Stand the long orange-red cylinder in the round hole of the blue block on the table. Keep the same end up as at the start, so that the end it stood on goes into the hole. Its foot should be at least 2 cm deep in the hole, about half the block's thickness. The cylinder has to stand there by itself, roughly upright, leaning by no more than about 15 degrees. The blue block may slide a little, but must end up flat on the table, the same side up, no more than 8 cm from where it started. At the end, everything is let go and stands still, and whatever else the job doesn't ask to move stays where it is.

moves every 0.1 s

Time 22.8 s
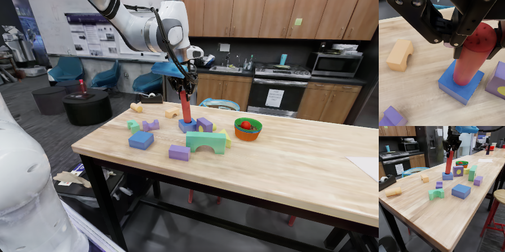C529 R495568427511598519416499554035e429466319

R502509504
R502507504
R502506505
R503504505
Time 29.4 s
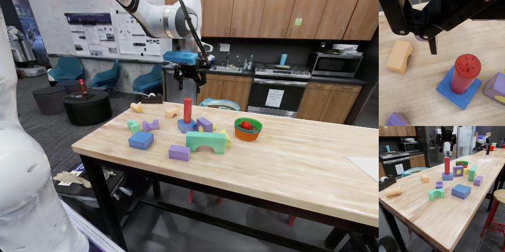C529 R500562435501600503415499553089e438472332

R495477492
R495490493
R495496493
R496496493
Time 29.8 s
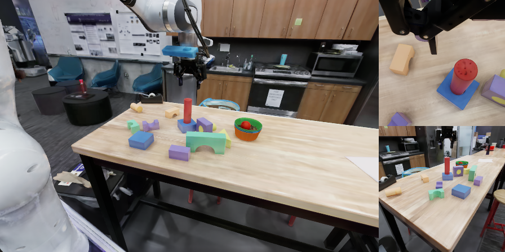C529 R500559434501600503415499553089e437471331

R496496493
R496496494
R496495495
R497496496
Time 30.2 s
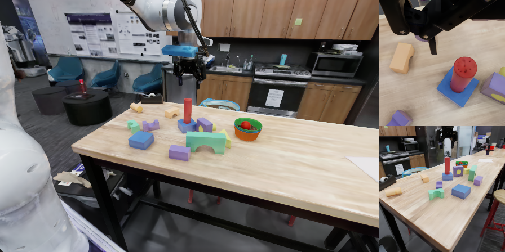C529 R499559434500600503416499554089e437471331

R497497497
R498500498
R498502498
R499502499
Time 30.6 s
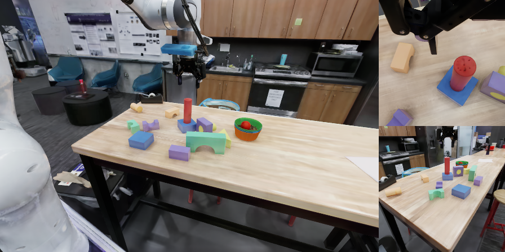C529 R499558433500600503416499554089e437470330

hold
hold
hold
hold
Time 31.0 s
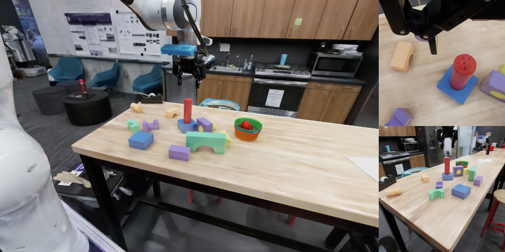C529 R499558432500600502416499554089e437470330

hold
hold
hold
hold
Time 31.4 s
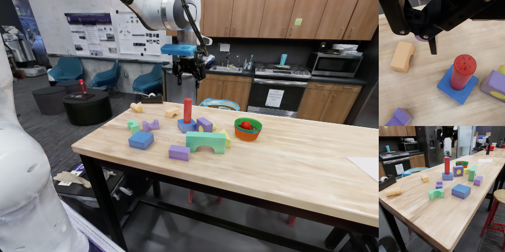C529 R499558433500600502416499554089e436470330

hold
hold
hold
hold
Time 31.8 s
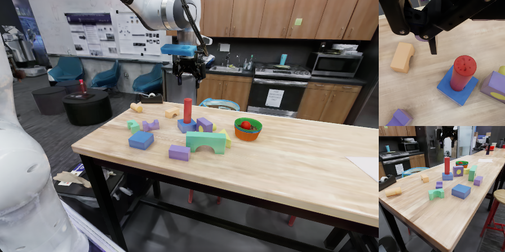C529 R499558433500600503416499554089e436470330

hold
hold
hold
hold
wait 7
done
